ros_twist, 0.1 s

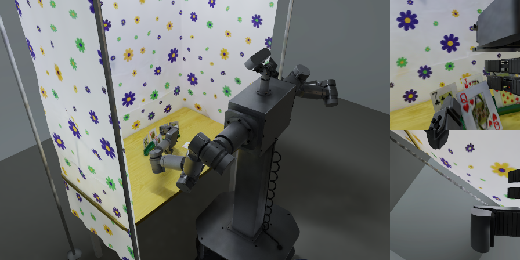R 339 -504 421, 94 -1 -33, -33 -1 -94, 124, tips -60 -29 152, -103 -169 146, -78 -190 142, -6 -90 64. L 591 71 117, 95 23 -19, 26 -94 20, 59, tips -57 76 134, -70 147 128, -43 163 129, -11 105 33. Camera -549 1265 1280, 49 -67 -56, -81 -59 0

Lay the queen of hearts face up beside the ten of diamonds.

right_twist: {linear: {x: 0.000, y: 0.000, z: 0.000}, angular: {x: 0.00, y: 0.00, z: 0.00}}
right_gripper: {position: 0.124}
right_thumb: {thumb_x: 0.000, thumb_y: 0.000, thumb_z: 0.000}
right_index: {index_x: 0.000, index_y: 0.000, index_z: 0.000}
right_middle: {middle_x: 0.000, middle_y: 0.000, middle_z: 0.000}
right_ring: {ring_x: 0.000, ring_y: 0.000, ring_z: 0.000}
left_twist: {linear: {x: -0.210, y: -0.124, z: -0.022}, angular: {x: -0.15, y: 0.91, z: -0.02}}
left_gripper: {position: 0.059}
left_thumb: {thumb_x: 0.000, thumb_y: 0.000, thumb_z: 0.000}
left_index: {index_x: 0.000, index_y: 0.000, index_z: 0.000}
left_middle: {middle_x: 0.000, middle_y: 0.000, middle_z: 0.000}
left_ring: {ring_x: 0.000, ring_y: 0.000, ring_z: 0.000}
